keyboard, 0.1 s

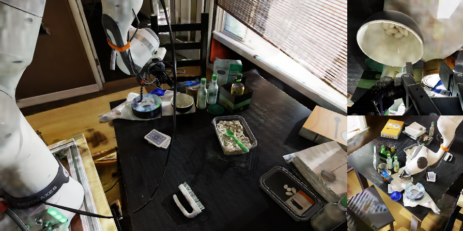R -14 514 813, 56 82 9, -37 15 92, 41. Camera 631, -2 65 76, 100 2 0

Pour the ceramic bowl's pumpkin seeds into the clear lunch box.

> d3 f10 i1 l1
